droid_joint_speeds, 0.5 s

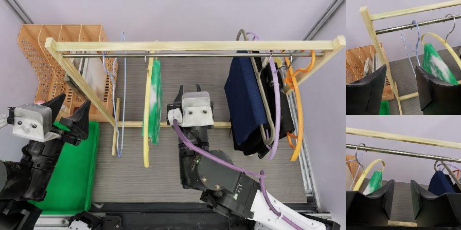R joints 63 90 110 -4 60 -21, 312 -32 544, 99 5 13, 3 -99 12, 31. L joints -24 61 98 -32 -10 7, 287 217 539, 97 -25 6, -24 -97 -10, 49. Camera 85 3 970, 37 0 -93, 0 -100 0

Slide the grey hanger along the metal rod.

[-0.18, -0.29, -0.22, -0.14, -0.09, 0.02, 0.67, 0.00, 0.00, 0.00, 0.00, 0.00, 0.00, 0.44]
